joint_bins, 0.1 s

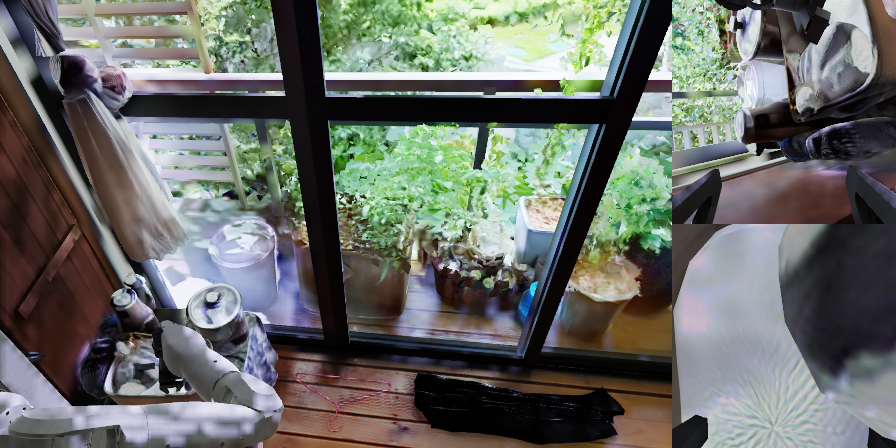R joints -37 -38 73 96 21 -27 78, 406 -55 391, -25 13 -96, 87 46 -16, 63. L joints 34 92 -91 -152 -22 36 -5, 283 180 649, 72 -44 -54, -54 14 -83, 76. Camera -215 -782 1713, 72 18 -67, 18 -98 -7

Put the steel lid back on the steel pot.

125 127 126 131 127 127 132 64 127 118 128 132 135 135 115 216
